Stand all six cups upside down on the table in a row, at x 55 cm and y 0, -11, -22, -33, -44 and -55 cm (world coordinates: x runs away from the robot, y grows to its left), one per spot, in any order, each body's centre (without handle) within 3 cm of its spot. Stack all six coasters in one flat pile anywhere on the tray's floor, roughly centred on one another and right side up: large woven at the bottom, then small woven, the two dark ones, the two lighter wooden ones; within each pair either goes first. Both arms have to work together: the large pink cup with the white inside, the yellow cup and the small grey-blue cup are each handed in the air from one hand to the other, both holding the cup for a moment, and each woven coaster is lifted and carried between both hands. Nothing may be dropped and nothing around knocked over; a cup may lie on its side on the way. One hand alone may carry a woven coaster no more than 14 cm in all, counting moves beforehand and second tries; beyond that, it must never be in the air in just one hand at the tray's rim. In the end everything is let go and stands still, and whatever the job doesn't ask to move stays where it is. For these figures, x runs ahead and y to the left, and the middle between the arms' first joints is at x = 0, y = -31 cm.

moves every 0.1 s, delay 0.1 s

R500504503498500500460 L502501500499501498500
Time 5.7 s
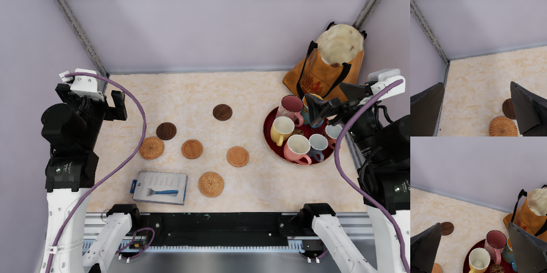C561 R568605339471488595596493528088 L428615351504501600598518496087

R500508506496501499460 L504503501498501497500
R501517513492501499460 L508505502497503493500
R502525520488502498480 L512506502496504490500
R503533527483503497486 L516507502494505486500
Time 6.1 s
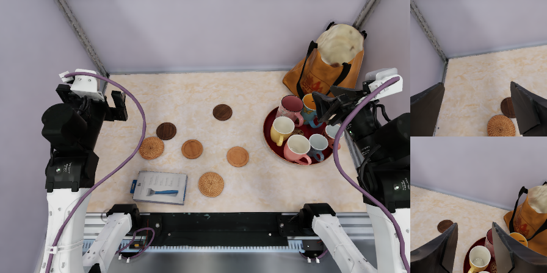C561 R568608340471492595596494528040 L429616351505503600599515495087

R503537530481504496495 L521508502493507483500
R503529524485504496500 L519506501494507484500
R502524522486503496500 L520503500495507483500
R503519521487503496500 L522501500495507483500
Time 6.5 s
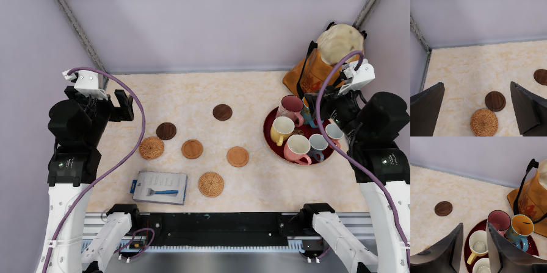C561 R569622350474513596596498527031 L433621352509511599600502490087

R503515520489503496500 L522498499496507483500
R502520523487503496500 L523500500495508482500
R502525524486503495500 L522500500495508481500
R502521522487503496500 L522498500496508482500
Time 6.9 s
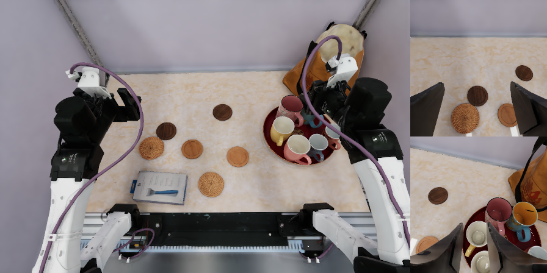C561 R569632357477531592597500524031 L438625353516516597598486486087

R502520523487503496500 L523499500495508482500
R502521523486503496500 L524502500494508481500
R502516522488503496500 L523502500494508482500
R502519524487503496500 L524504500494508482500
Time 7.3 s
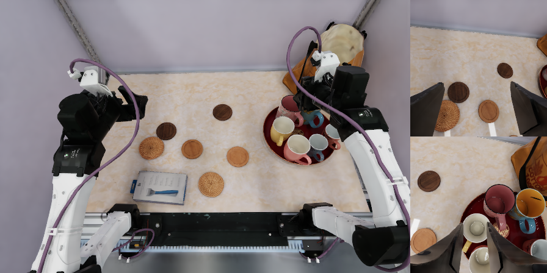C561 R570643365481549585598501521031 L443627354524519595594469483087

R502523524486502495500 L524506500494508481500
R501520523487502496500 L524507501494508482500
R501522524486502496500 L524506502494509481500
R500524524485502496500 L525502503495509481500
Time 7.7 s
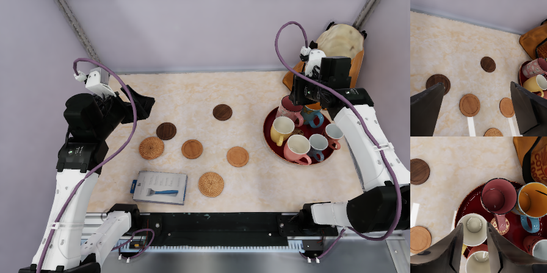C561 R571652372485562577598502518031 L448630354531522592587455482087

R500520523486502496500 L523500503496508482500
R500523523485502496500 L525501503496509481500
R500526522484503496500 L527502502495509479500
R500518517488502497500 L523499502497508482500
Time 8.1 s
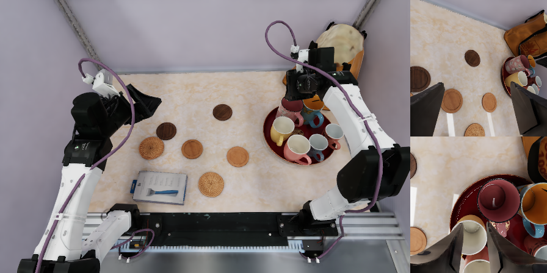C561 R572664381489576564599501516031 L454634355541524588577438482087

R500520514488502497500 L525499502496509480500
R500522511488502497500 L526499502496509479500
R499521511491502498500 L530502503494511476500
R499523509494502498500 L532504502493511475500
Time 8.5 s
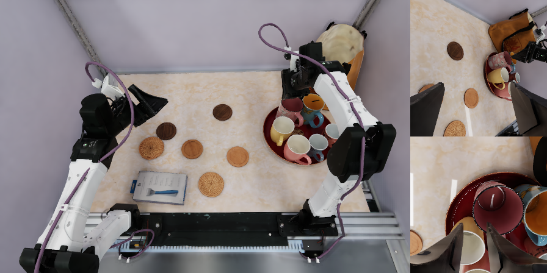C561 R572671386491584554599501514031 L458637356548523584565426483087

R498519502496501499500 L532502503493511474500
R498511501 L532499502494511473500
R497507501 L532497502495511473500
R497505501 L531496502495511473500
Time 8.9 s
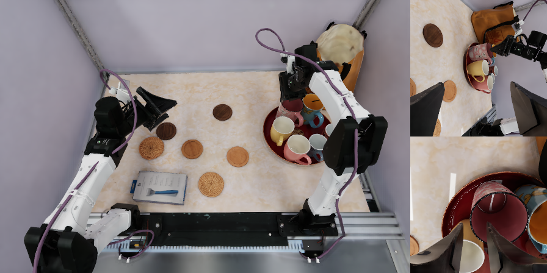C561 R573678388493587549599500514031 L468645357561521577543410490087

R497502502 L523490500498508479500
R497502503 L520488500499508481500
R497502502 L518486499501507482500
R497502502 L516489499501507485500
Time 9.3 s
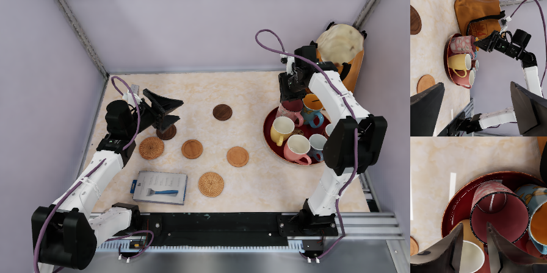C561 R573678388493587549599500514031 L474647358569514571524403496087

R497502501 L515494499500506487500
R498501501 L513492499500506488500
L513491498501505489500
L510492498501505491500
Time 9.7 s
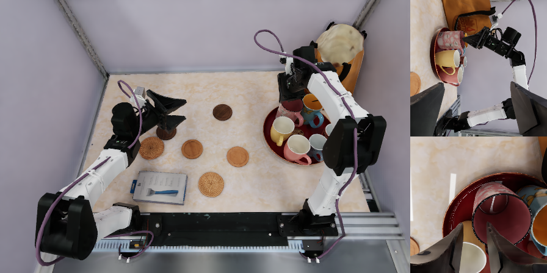C561 R572679388493587549599500513031 L478649359572509568512401500087

L510492497501504491500
L509493498501504491500
L509494497502504493500
L508495498502504494500
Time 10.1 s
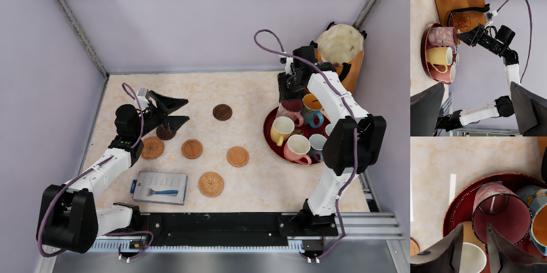C561 R572679388493587549599500513031 L480649359574505567505400502087

L507493498502504495500
L505492497503503496500
L504493497502503497500
L503494496503503498500
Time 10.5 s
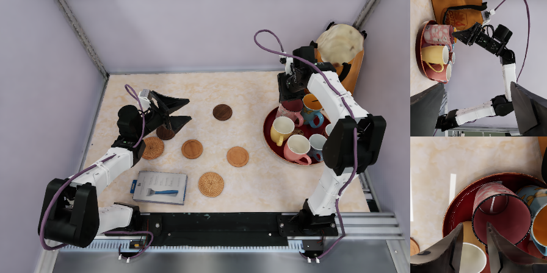C561 R572679388493587549599500513031 L481649359575503566501400503087

L503494496503502498500
L503495497503502499500
L503496497
L502497498
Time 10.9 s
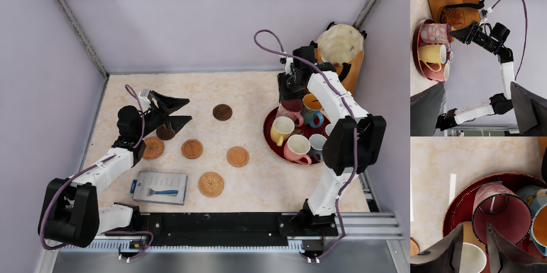C561 R572679388493587549599500513031 L481648359576501565500400501087

hold
hold
hold
hold
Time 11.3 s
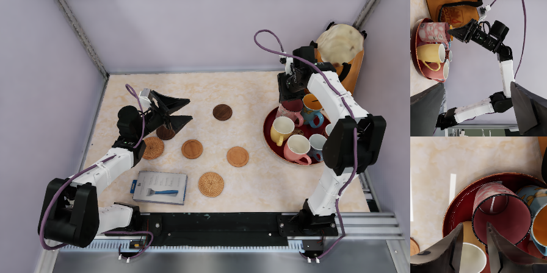C561 R572679388493587549599500513031 L482648358577500564500400500087

R500504500
R500509500
R499517499
R499522499
R499519500
R499513503
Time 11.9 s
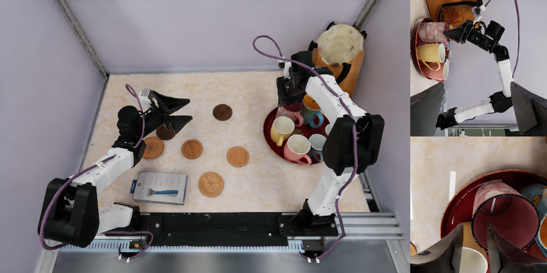C561 R572684387493588547599500513031 L482648358577500564500400500087

R498509504503500500500
R498508504
R498508502
R498508502
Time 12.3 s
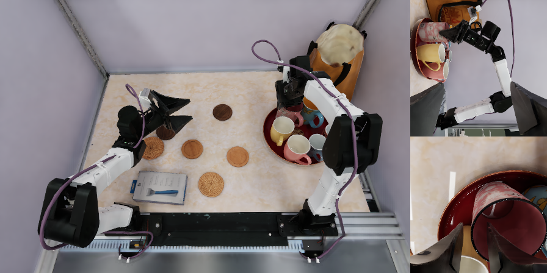C561 R572688387493588548599500513031 L482648358577500564500400500087

R498509502
R498505501
R498500502
R498499502
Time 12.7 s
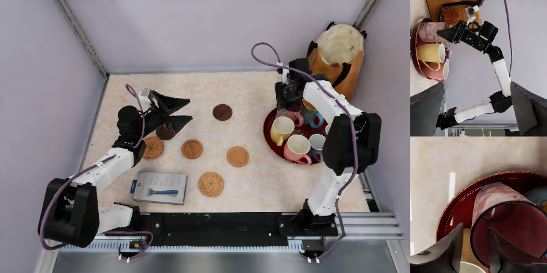C561 R572690387493587548599500513031 L482648358577500564500400500087

R498498501
R498498501501500500470
R498498501501500500470
R498499501501500500482
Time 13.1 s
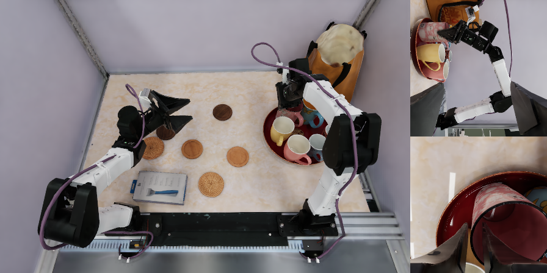C561 R572690387493587548599500513012 L482648358577500564500400500087

R499499501501500500495
R499498501501500499495
R499498501501500499495
hold
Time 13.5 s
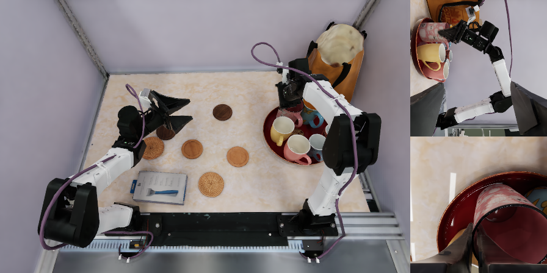C561 R572690387493587548599501513006 L482648358577500564500400501087

hold
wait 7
R498493500 L503499503
R497488499 L506499505
R495475497 L509499508
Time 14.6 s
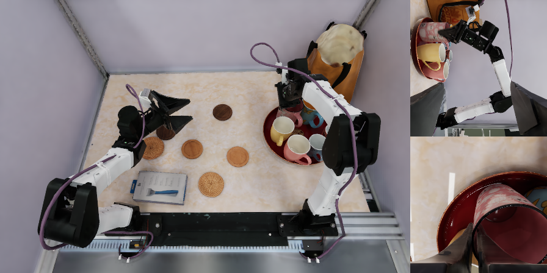C561 R571690387494587548599499513006 L482648358577500564500400501087

R493462496 L511499512
R494448497503500501495 L509497512
R497434501507500502495 L506495511
R500432503510501502495 L503494509
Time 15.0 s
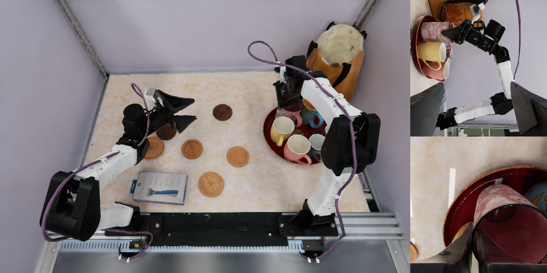C561 R569686386494589546599500514006 L485649360578502563500400503087

R502429500510501501495 L502493507
R502425497511501501495 L501494506
R501421497512500501495 L501494504
R501435496511500501495 L500494504
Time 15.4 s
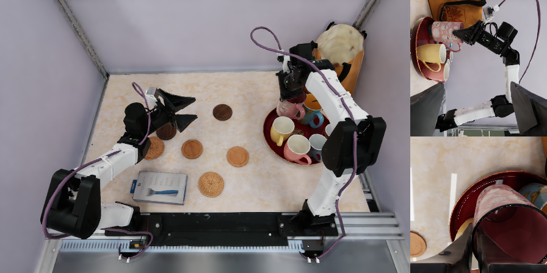C561 R569676387493587549599500513006 L486649360577502563500400503087

R501435495511500502495 L500494504
R500435494510500502495 L500495504
R500438495509500502495 L500496503
R496436496510500505495 L500498501
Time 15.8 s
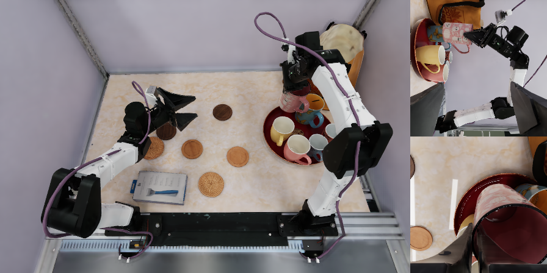C561 R568661387493584554599500513006 L486648361577501564500400502087

R492442494509500508495
R485454490505500513495
R480462490504499517495
R473473490501498522495
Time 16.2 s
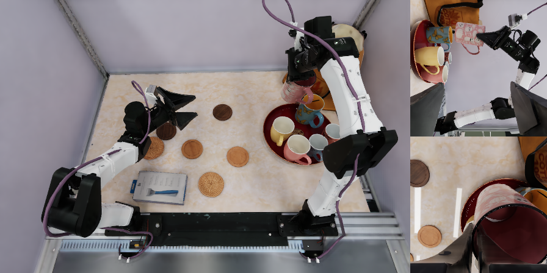C561 R567648386489579560599505511006 L486648362577500564500400500087

R468478489500498526495
R465477490501498530495
R463477490501498532495
R462475489502498533495
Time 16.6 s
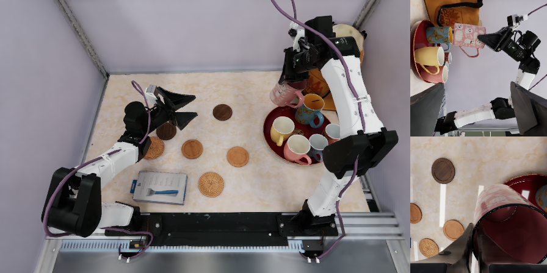C561 R559648384474579555596525510006 L486647362577500564500400500087

R461468490504498534495
R461462491506499535495
R460458492507499536495
R460458493507498537495
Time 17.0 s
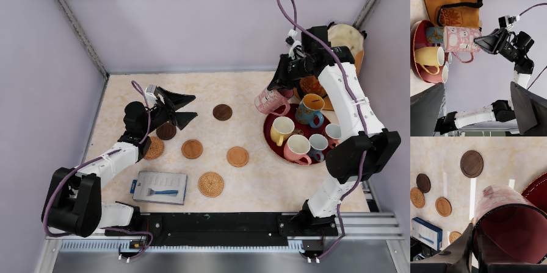C561 R550651380456574551587549504006 L486647362577500564500400500087

R459458493507498537495
R460458493507497538495
R459456492507497538495
R457452491508495538495
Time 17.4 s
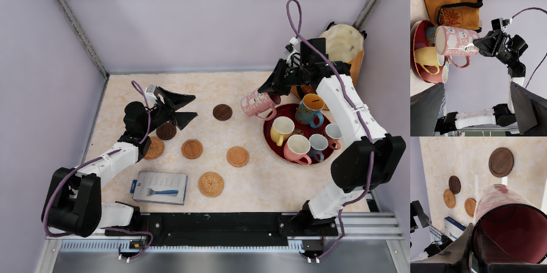C561 R542652379441562552571570498006 L486647362577500564500400500087

R456449490508495539495
R456447488509494539495
R458446487509494539495
R469445489510494531495
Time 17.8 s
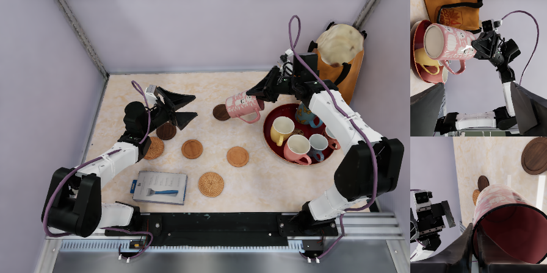C561 R531653377428545553549587492006 L486647362577500564500400500087

R473444490511494529495
R477443490512494527495
R481447489511494524495
R481450487510493522495
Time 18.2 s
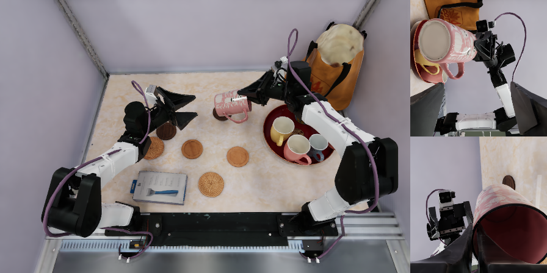C561 R524651377422530555530595491006 L486647362577500564500400500087

R484451487511493520495
R486454487511494519495
R489458488510494515495
R490460488510494514495
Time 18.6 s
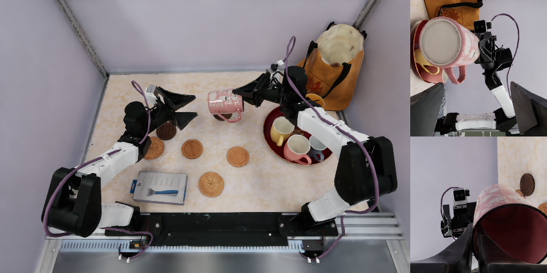C561 R519648376418519555517598491006 L486647362577500564500400500087

R490460489510495514495
R492464489509495513495
R492467490508495512495
R494467492509496511495
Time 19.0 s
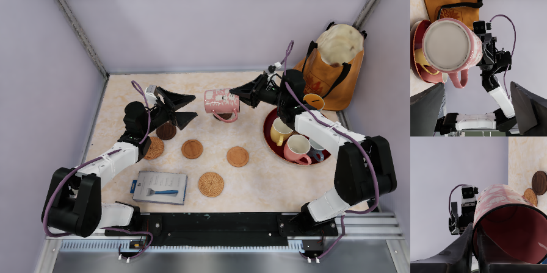C561 R517646374417512554509599492006 L486647362577500564500400500087

R496469493509496510495
R497472494509496508495
R498474495508496506495
R499475495508497505495
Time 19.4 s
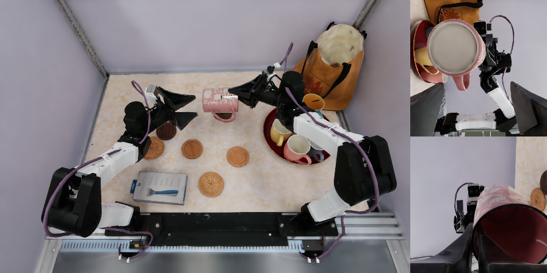C561 R516644374416508554505600493006 L486647362577500564500400500087

R499476495507496505495
R499477496507497505495
R499480496507497504495
R500484498506498502495
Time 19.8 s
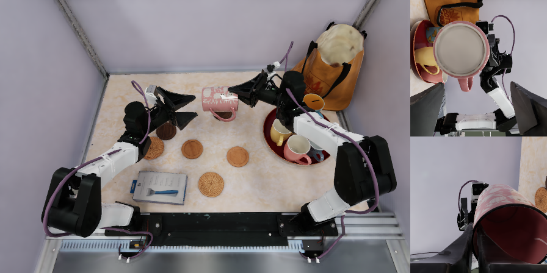C561 R516642373415504552502600495006 L486648362577500564500400500087

R500488500504500501495
R501492501
R501493502
R501493502
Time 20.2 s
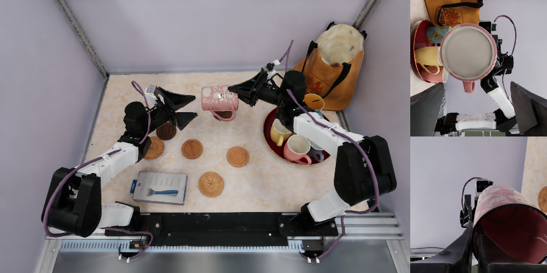C561 R515640372414501551501600498006 L486648362577500564500400500087

R501493502
R501495502
R501497501
hold
